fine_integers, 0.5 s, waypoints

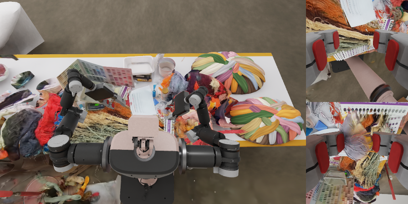R 392 -136 207, 5 44 -90, -100 4 -4, 56. L 394 209 318, 1 -43 -90, -1 -90 43, 79. Camera -170 -33 1473, 46 0 -89, 2 -100 1
39164,-13585,20740,-19243,19795,4085,5597,39357,20949,31827,26995,-29,217,7901

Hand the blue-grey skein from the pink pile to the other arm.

40451,-9810,21654,-18822,19076,5222,5541,40355,16510,31484,26117,21,130,7521
